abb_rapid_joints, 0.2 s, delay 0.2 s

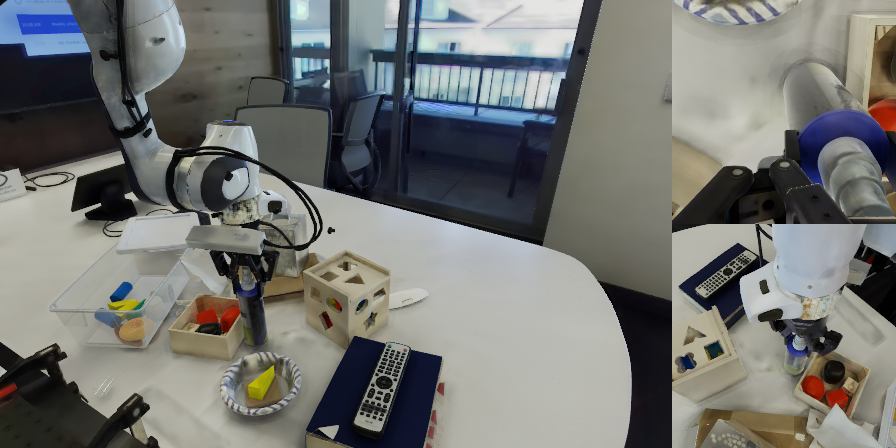R joints -14 34 10 -127 -16 160 -10, 538 -18 139, 0 0 -100, -31 95 0, 49. Camera -1 -543 642, 78 45 -44, 50 -87 -1
MoveAbsJ [-14.2,33.5,10.0,-126.7,-16.5,159.7,-9.7], vmax, fine, tool0;
g_MoveTo 49.2;

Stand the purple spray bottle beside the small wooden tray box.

MoveAbsJ [-14.5,33.0,10.3,-126.8,-16.0,159.1,-10.2], vmax, fine, tool0;
g_MoveTo 87.9;
